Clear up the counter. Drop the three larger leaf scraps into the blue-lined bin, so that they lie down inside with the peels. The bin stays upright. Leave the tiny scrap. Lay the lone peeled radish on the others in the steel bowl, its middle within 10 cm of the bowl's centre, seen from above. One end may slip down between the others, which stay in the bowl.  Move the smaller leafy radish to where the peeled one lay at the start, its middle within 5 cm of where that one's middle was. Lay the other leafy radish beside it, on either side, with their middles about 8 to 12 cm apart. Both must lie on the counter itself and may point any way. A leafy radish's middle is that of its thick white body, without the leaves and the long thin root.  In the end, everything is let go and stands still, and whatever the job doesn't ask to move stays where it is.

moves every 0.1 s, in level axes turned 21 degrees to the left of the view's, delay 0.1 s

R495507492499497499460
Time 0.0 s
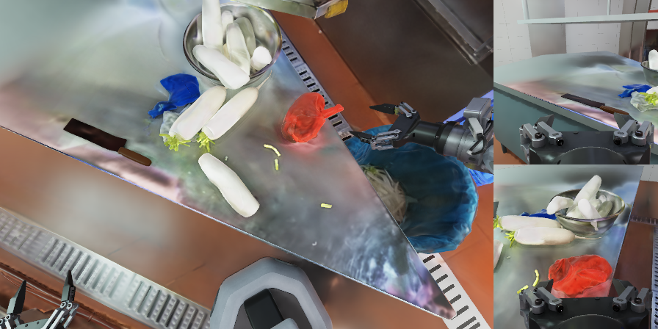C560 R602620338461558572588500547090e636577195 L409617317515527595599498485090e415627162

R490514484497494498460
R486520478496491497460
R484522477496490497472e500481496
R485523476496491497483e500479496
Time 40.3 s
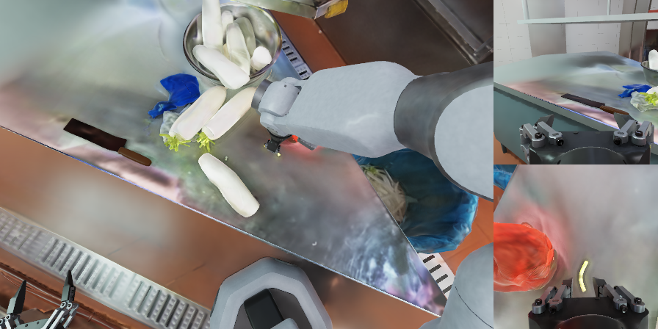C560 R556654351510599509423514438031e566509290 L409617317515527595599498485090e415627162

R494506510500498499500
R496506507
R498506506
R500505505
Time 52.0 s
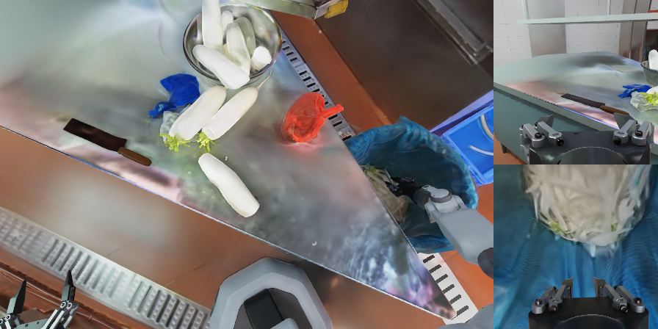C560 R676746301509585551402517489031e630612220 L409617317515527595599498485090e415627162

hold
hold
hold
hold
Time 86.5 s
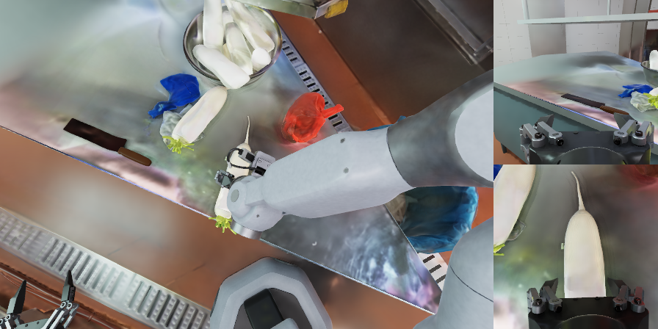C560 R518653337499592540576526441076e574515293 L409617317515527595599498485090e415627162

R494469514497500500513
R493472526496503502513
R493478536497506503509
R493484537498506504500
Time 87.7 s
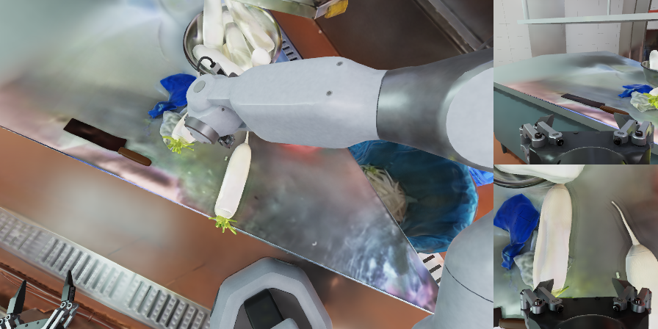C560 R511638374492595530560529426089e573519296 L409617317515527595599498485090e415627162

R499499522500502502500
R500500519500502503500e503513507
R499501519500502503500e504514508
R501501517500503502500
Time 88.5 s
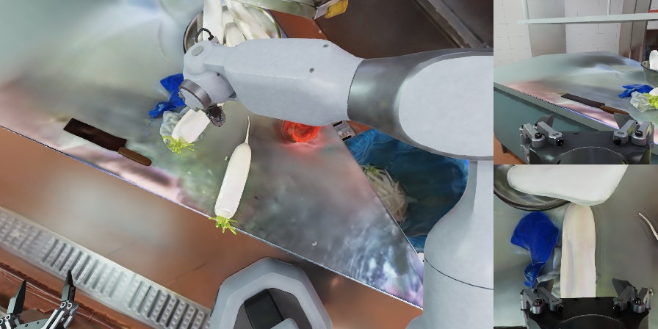C560 R511639389487594532555533423089e572527301 L409617317515527595599498485090e415627162

R499504506
R499504505499501501500
R499502505e504509504
R499504503500501501500e506510504
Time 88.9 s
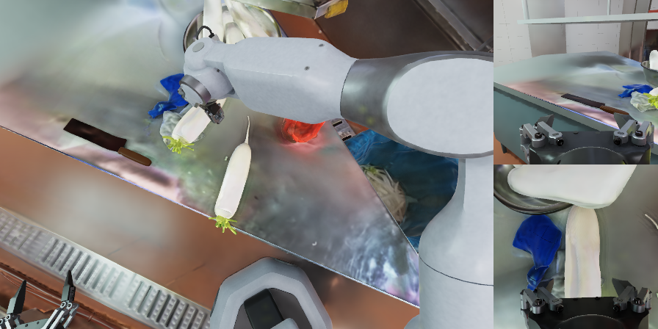C560 R511640391487594531554534423089e572529303 L409617317515527595599498485090e415627162

R500506502
R500506501499501501500
R500503501
hold
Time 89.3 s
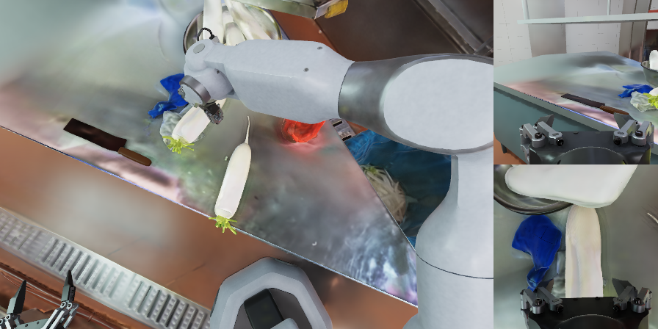C560 R511642392486594532552534421089e573532304 L409617317515527595599498485090e415627162

hold
R499500498
R500500498
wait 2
R499511502
R498522506
R498528508
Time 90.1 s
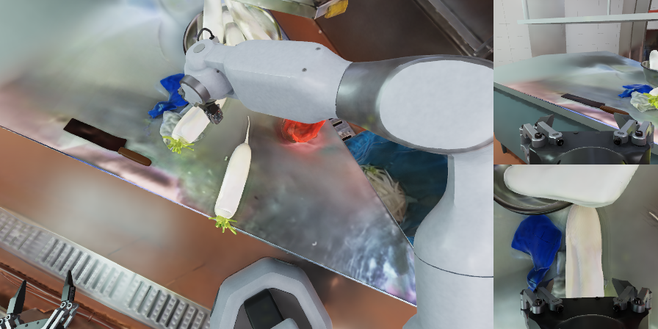C560 R510646393485594531552534421089e572534305 L409617317515527595599498485090e415627162

R500525509
R501516507
R501513506
R500512507
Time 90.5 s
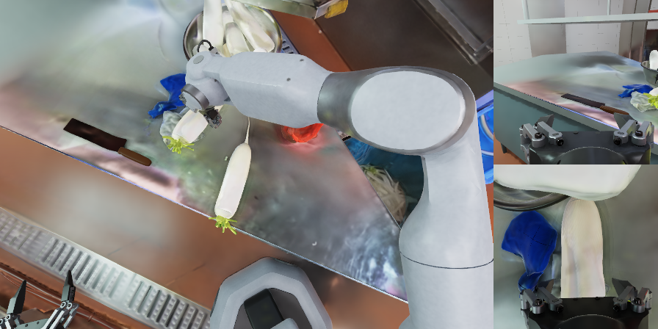C560 R509653395485594531552534421089e569540308 L409617317515527595599498485090e415627162

R501511505
R501509505e503512503
R501507505e504512503
R500508503
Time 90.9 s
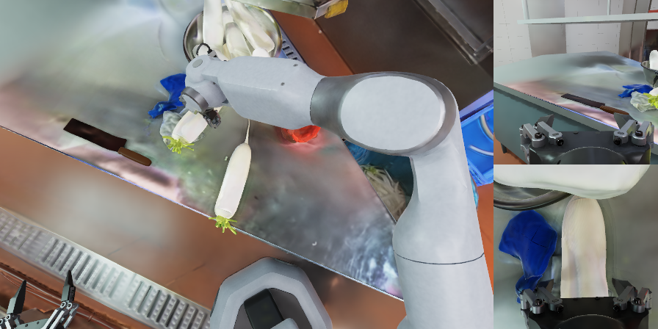C560 R509657396486594531552534422089e568544309 L409617317515527595599498485090e415627162

R501505503
R501505504
R500506504
R500505504
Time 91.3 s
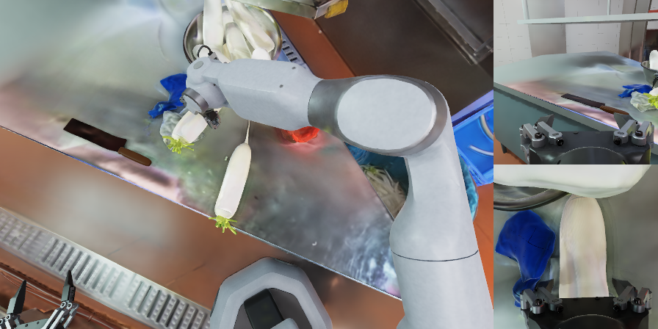C560 R509660397486594531552534421089e569546310 L409617317515527595599498485090e415627162

R500503502501499500460
R501501502501499500460e504505500
R501501501500500500460e504504500
R501500501500501500460
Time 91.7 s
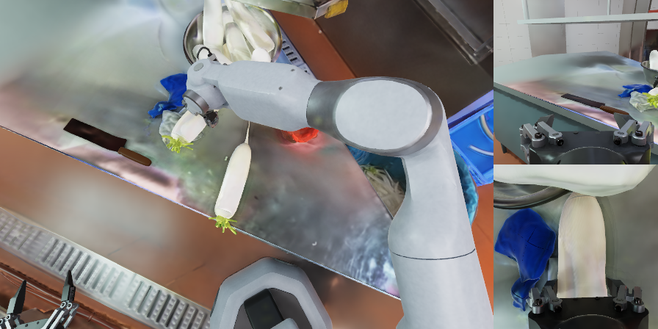C560 R509660398485594531553534422073e569547310 L409617317515527595599498485090e415627162

R501500501500501500460
R501500501500500500460
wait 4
R500493499499500502490
R498486496498500503490
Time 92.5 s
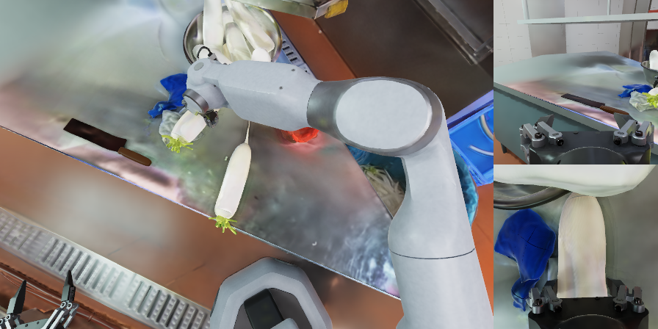C560 R509660397485594530552534422073e570547310 L409617317515527595599498485090e415627162

R494482487497502504490
R487479482499503505490
R485479475499503504490
R485479471499503504490
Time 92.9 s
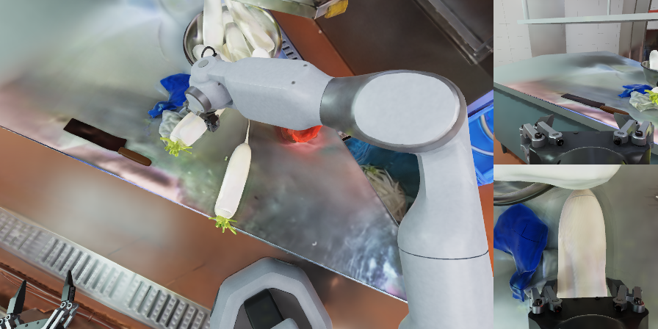C560 R507656389482595527547532418073e574543308 L409617317515527595599498485090e415627162

R486478470499502504490
R489477470499501504490
R494477470499499503490
R496477470499497502490
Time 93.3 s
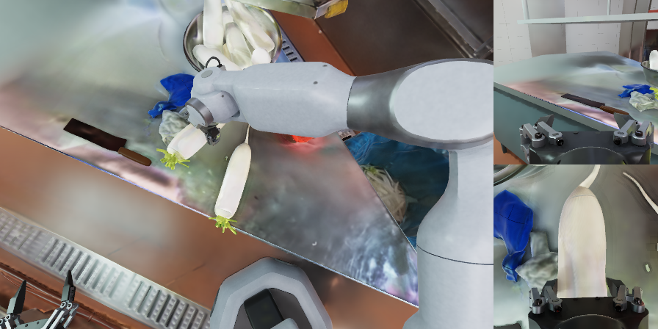C560 R505650376479595524544531416073e581537304 L409617317515527595599498485090e415627162

R499477470500496501490
R501478469500495501490
R506480470500493500490
R510482470500492499490e514478481
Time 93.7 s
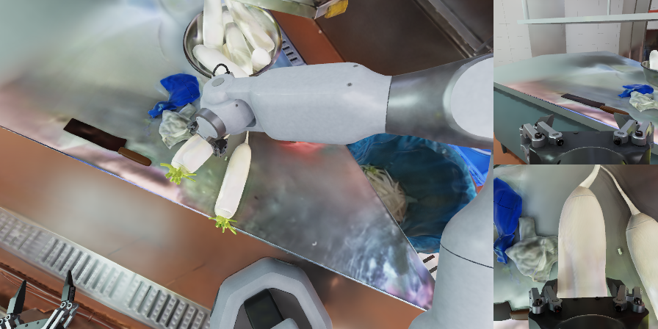C560 R507643363477595521549530418073e588531298 L409617317515527595599498485090e415627162

R512485471501492498490e512478481
R514487471502491497490
R517492471502490495490
R518494471502490495490
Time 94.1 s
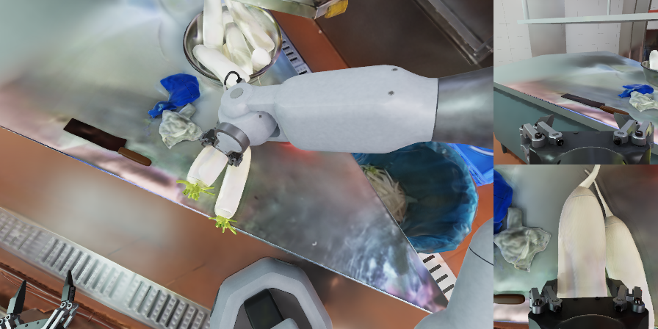C560 R514640351480596519560527425073e594524291 L409617317515527595599498485090e415627162

R519497472503489495490
R520499473503489494490
R521501473503489494490
R521502474503489494490e502480481
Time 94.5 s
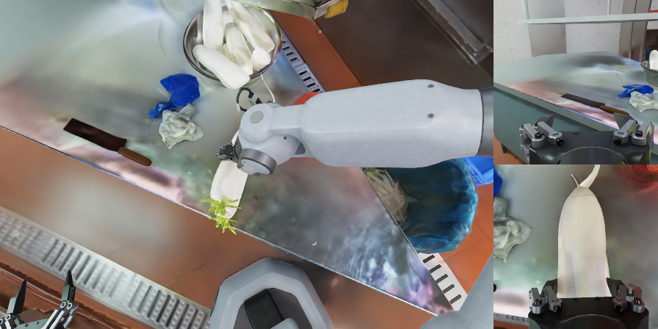C560 R523641340486597520573524436073e598519285 L409617317515527595599498485090e415627162

R521505475503490493490e496477482
R521506475504489492490
R519512477504490494490
R516515478503491495490e485482492
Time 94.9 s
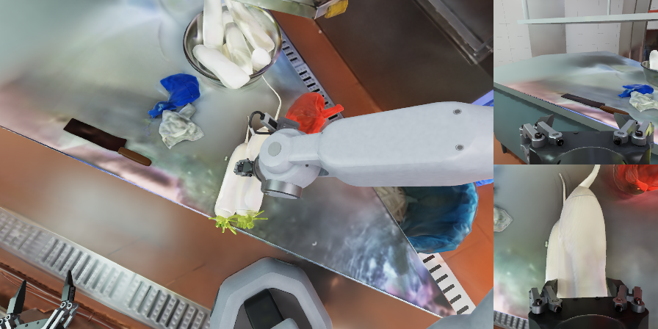C560 R532645330492597523584518449073e597513280 L409617317515527595599498485090e415627162

R512515484502494496490e475479497
R509513489502495496490
R506514493502496498490
R503516493501497498490e473491507
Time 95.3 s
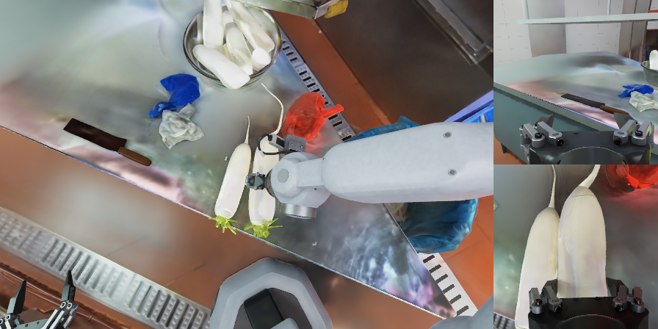C560 R536652325495597525588516456073e590509280 L409617317515527595599498485090e415627162

R502517494e464488509
R503513497501498498490
R503510498
R500508499e475494504
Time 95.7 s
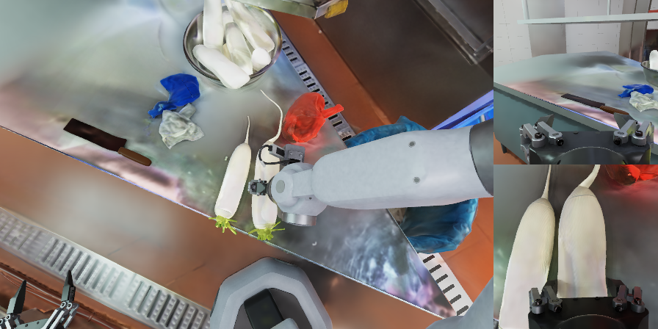C560 R537658323496597525589514458073e581507283 L409617317515527595599498485090e415627162

R499507500501499500490e470491503
R501505500
R501503501
R500504499501499499490
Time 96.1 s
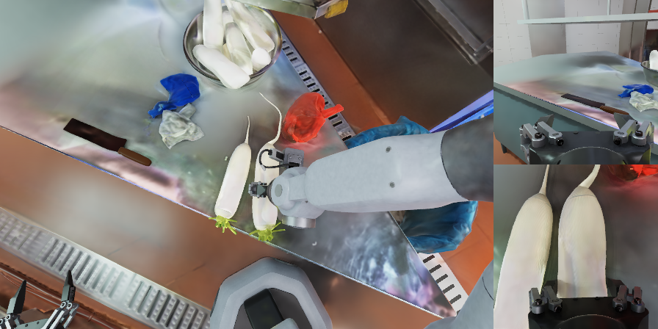C560 R537661323496597525590514458073e574506285 L409617317515527595599498485090e415627162

R500505500e485499503
R499505499e485498503
R500502499500500500515
R500500500500500500515
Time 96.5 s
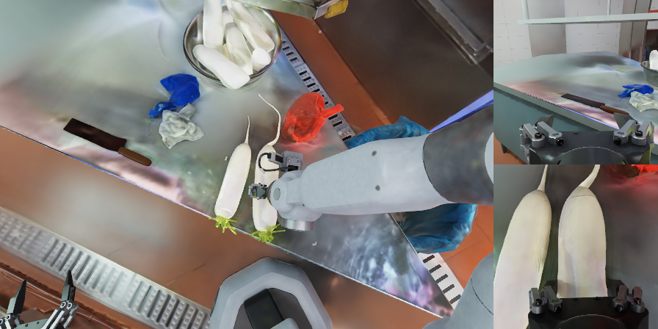C560 R536663323497596526590514459073e571507286 L409617317515527595599498485090e415627162

R500499500500500500513
hold
hold
hold
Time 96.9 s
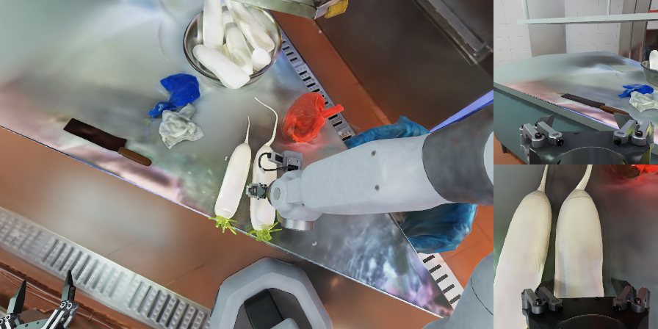C560 R536662323497596526590514459086e571506286 L409617317515527595599498485090e415627162

hold
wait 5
R500490497
R500480493
R500467489
